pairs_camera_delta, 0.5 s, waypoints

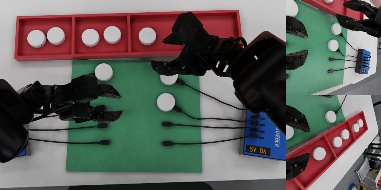R 42 -115 824, -60 -17 78, 49 -85 19, 59. L -64 25 808, 67 7 74, 13 97 -21, 33. Camera 842, 1 -21 -98

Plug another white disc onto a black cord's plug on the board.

R: position x=-27 y=-61 z=+20 rotation rx=-2.7 ry=+7.0 rz=+14.1 grip=+2 | L: position x=-67 y=+6 z=+5 rotation rx=+0.4 ry=+5.3 rz=+0.5 grip=+1
